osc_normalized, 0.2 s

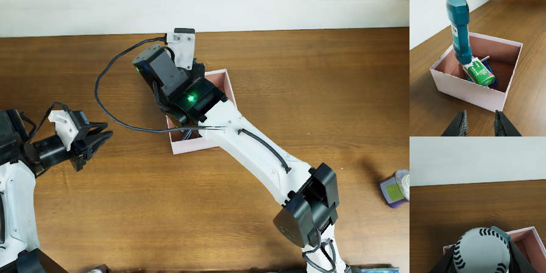R 480 63 256, 83 -5 -55, -6 -100 0, 34. L 328 229 232, 51 -79 -34, -84 -54 -1, 20. Camera 39 35 907, 37 -2 -93, -4 -100 1

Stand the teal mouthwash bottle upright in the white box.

[0.019, 0.021, -0.134, -0.003, 0.009, 0.001, 0.55, 0.000, 0.000, 0.000, 0.000, 0.000, 0.000, 0.60]
